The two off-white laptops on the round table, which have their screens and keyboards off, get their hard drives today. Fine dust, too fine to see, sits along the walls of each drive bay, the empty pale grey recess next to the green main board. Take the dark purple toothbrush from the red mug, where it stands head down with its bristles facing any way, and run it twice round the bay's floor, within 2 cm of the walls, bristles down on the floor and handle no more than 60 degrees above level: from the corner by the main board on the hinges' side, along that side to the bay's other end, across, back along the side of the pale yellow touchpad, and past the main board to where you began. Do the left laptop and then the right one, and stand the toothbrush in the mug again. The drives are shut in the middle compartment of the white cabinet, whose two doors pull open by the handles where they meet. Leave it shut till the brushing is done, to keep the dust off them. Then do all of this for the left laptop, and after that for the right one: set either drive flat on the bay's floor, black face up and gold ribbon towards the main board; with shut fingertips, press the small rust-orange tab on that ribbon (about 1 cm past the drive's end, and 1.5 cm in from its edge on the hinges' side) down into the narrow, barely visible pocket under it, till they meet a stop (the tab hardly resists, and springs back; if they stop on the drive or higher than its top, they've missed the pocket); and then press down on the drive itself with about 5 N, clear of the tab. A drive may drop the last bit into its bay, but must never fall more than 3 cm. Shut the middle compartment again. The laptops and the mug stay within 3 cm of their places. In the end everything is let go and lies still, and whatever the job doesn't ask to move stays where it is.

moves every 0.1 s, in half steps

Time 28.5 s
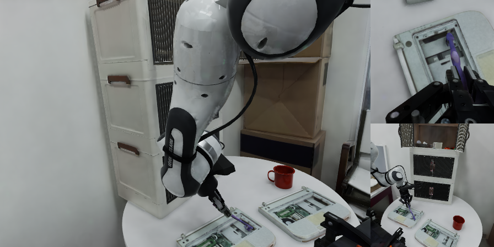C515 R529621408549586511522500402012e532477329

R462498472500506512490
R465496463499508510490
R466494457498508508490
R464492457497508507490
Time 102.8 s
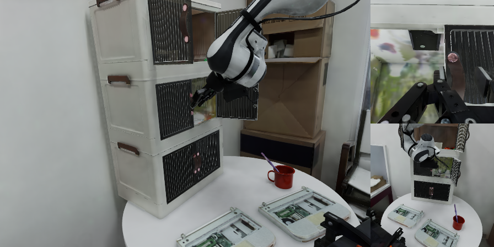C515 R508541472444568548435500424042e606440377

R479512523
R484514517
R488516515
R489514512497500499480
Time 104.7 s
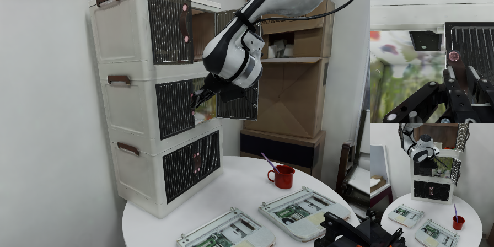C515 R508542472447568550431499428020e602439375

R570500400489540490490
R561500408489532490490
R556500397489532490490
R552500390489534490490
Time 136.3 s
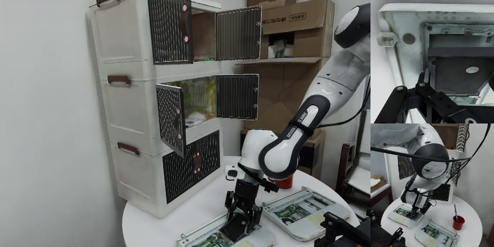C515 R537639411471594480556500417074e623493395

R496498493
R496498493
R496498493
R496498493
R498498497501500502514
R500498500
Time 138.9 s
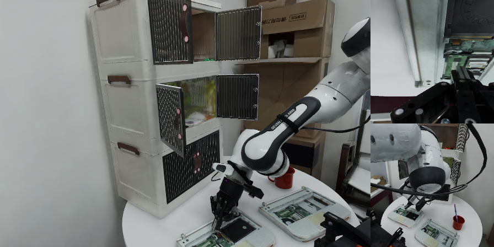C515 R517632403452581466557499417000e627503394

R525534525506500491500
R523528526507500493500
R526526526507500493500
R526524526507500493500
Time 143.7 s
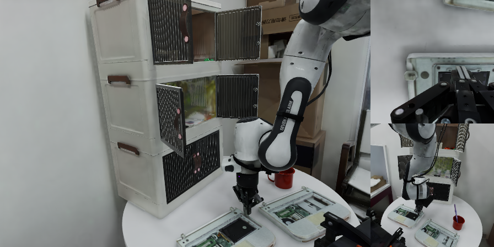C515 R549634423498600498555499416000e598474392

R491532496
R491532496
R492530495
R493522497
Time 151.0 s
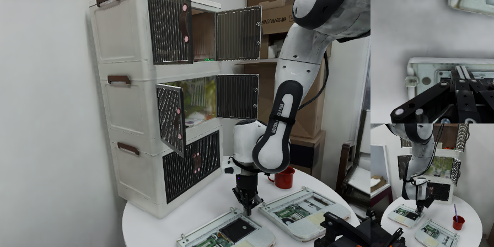C515 R549636425500600497557498418000e593475392

R497512492
R496512490
R494512490
R497510492
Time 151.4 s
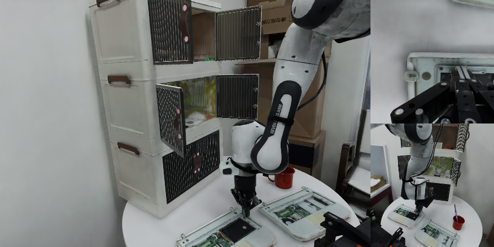C515 R548637423500600497557497418000e592475392

R501510494
R505510497
R509510499e492504498
R509510499
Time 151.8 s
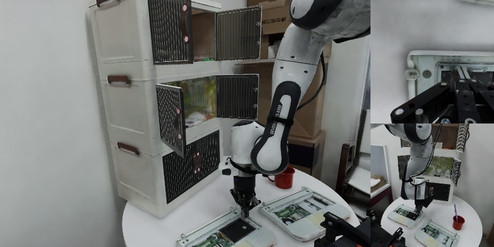C515 R547637423499600497557498418000e591475391

R507510496
R503506493
R501502494
R501498497
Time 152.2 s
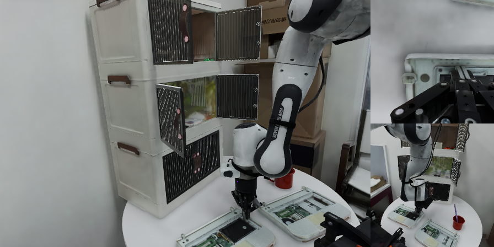C515 R548638423499600499556499417000e591476391

R502496499
R502496499
R502496499
R502496499
R502496499
R502496499
R502496499
R500496500
R505478504
R511460507
R496444498495498508500
R483436484491498515500
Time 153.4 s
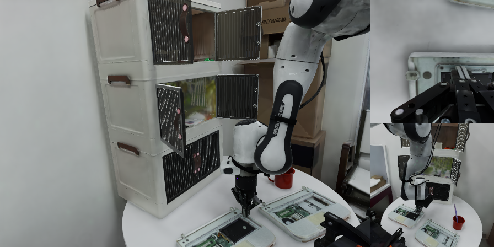C515 R547635424497600499556501417000e592474391

R457444465483498525500
R440458452476498534500
R448474457477498528500
R439488458472498531500
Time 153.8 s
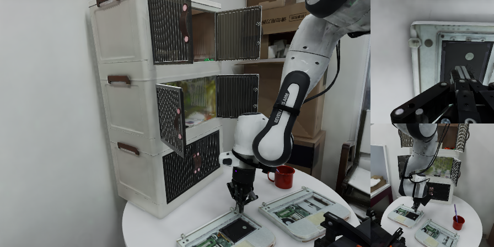C515 R540628418484598492556502417000e602472392

R428498455470498535500
R436504465474498530500
R430510466474500535500
R429512473476500534500
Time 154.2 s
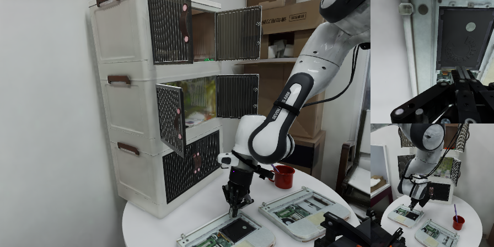C515 R532627411472594481557500418000e612478394

R430512478477500531500
R435516486478502530500
R444520493481502526500
R451522497483502522500
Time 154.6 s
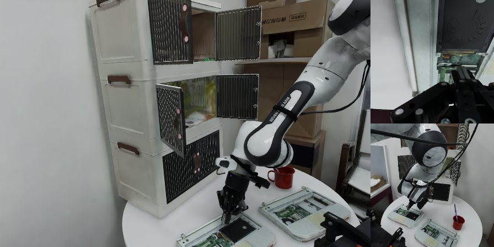C515 R525629406462588473557500418000e618487395

R459520502487502520500
R468520508491502515500
R477518512493502511500
R482518516494500509500
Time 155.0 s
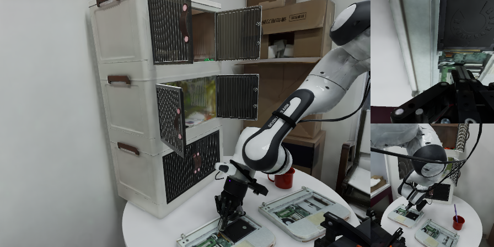C515 R522633404458586471556500417000e620493395

R486518518495500508500
R487518517495500508500
R487516517495500508500
R488512515496500505500e497522499
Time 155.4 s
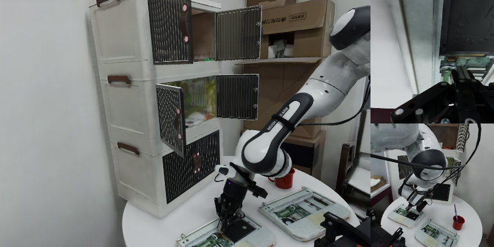C515 R522635405457585471556500417000e620496395

R491508515496500505500e497516499
R491504515496500505500
R491504515
R491504515
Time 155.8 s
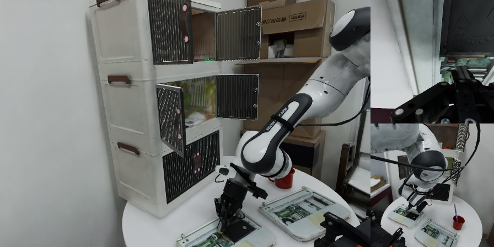C515 R522635405456585470556500417000e620496395

R491504515
R491504512
R491502508
R492500503
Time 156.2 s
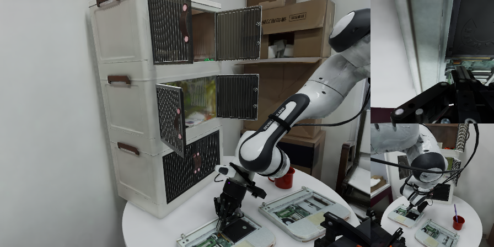C515 R521636407455584469556500417000e620497395

R494500499
hold
hold
hold
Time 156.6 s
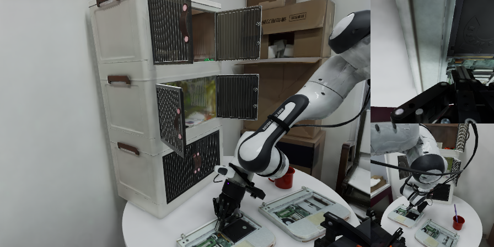C515 R520636407455584469556500417000e619497395

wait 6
R526480515507500489500
R551460529513500480500
R577462544520500468500
R597468550525500461500
R592478546526500463500
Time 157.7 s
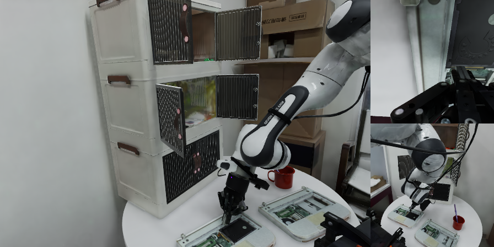C515 R529633413464590474557499418000e616489395

R591484545528500462500
R591488545530500460500
R585490539527500464500
R587488542528502466500
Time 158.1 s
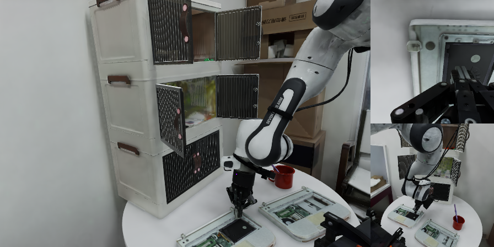C515 R541633420481597485557498418000e606478394

R587486542528502466500
R584486540528502469500
R562500528520502476500
R542514514514502484500
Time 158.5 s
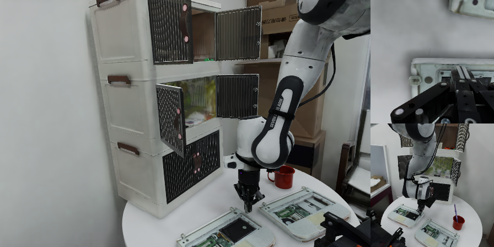C515 R551634426496600495557498418000e596473392

R520522502509502492500
R511530498508500497500
R500526496507500500500
R491522494
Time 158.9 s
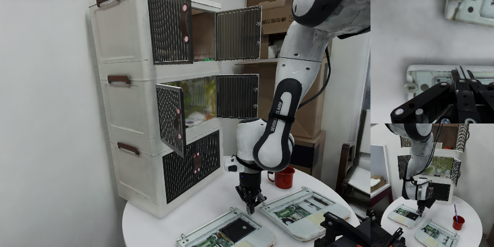C515 R553636426499600497557498418000e593473391

R488518491
R483514492
R488512496
R489512493
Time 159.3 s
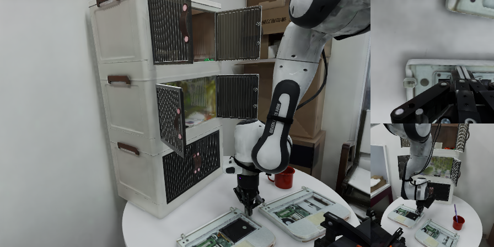C515 R550636424499600497557498418000e591474391

R489514493
R492514495
R491514494
R490512492
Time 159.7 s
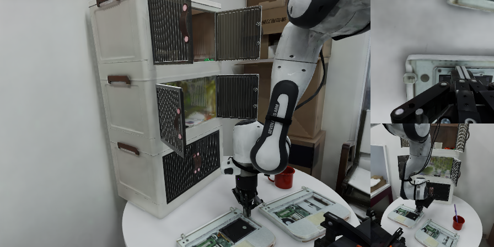C515 R549636423499600497557498418000e589474391

R491512494
R495512496
R498512497
R502512499
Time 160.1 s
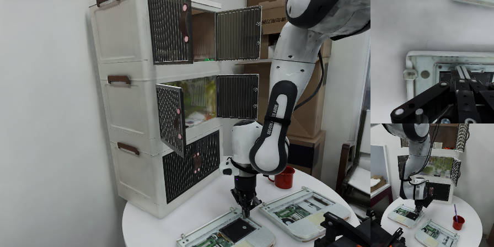C515 R548636423500600497557498418000e589474390

R502512499
R502512499
R501512497
R499508498
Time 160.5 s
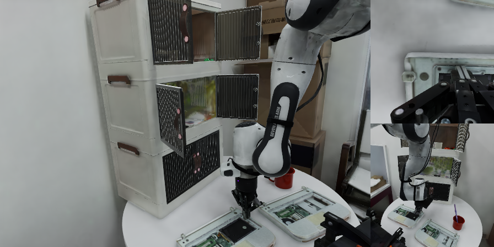C515 R548638423499600499557500418000e588475391

R498504501
hold
R499498503
hold
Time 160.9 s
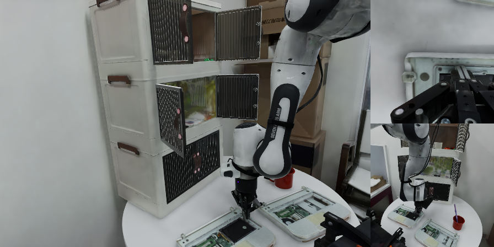C515 R548638423498600499557500418000e588475391

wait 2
R507480503
R511464507
R496448498494500506500
R484434486490500514500
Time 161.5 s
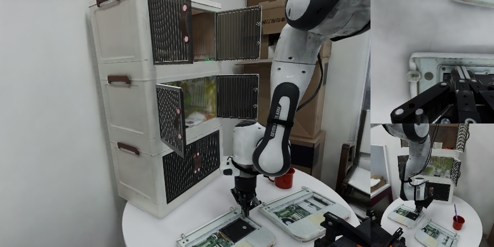C515 R547636424497600500556502417000e590474391

R461436463480498524500
R446446444472496531500
R457458449475496527500
R447472446472498531500
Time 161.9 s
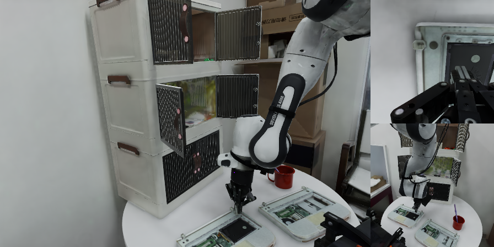C515 R539630420484598492556502417000e600473393

R436484443470498535500
R443490450474498530500
R437496452473498533500
R436496457473498533500
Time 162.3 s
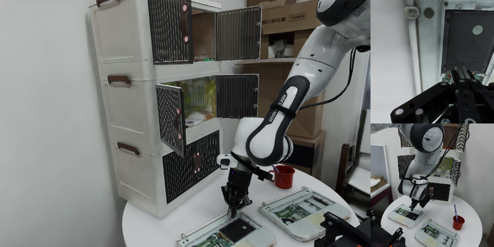C515 R531629413471594482556501417000e610479395

R437496464475498532500
R441502473478498530500
R450506479483498525500
R457508484483498522500
